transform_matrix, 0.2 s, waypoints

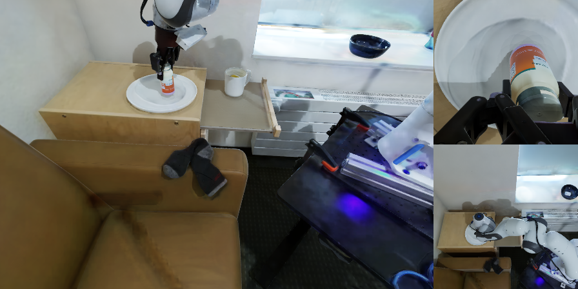R 714 266 96, 16 8 -98, -36 93 2, 49. Camera 101 633 468, 47 -51 -72, -69 -72 6
matrix: -0.918 -0.362 0.163 0.714 -0.353 0.932 0.085 0.266 -0.183 0.020 -0.983 0.096; gripper: 0.049

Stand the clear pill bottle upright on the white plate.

matrix: -0.919 -0.345 0.192 0.726 -0.338 0.939 0.072 0.266 -0.205 0.001 -0.979 0.086; gripper: 0.008
